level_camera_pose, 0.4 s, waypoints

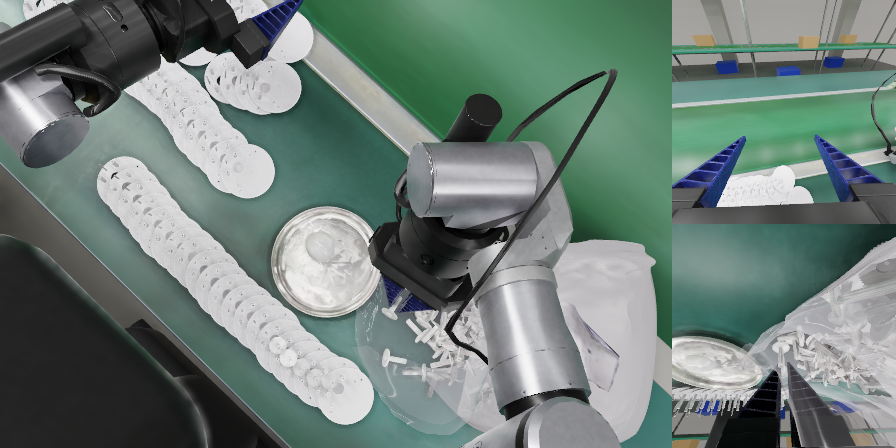R 74 988 58, -18 95 -27, 82 -1 -57, 11. L -70 785 389, 75 28 60, 62 0 -78, 103. Camera 1002, 0 99 15, 100 0 0
R519747265482595473582499443011 L483696347575528560562500422103

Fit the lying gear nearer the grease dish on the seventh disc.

R518747265482595473583500444000
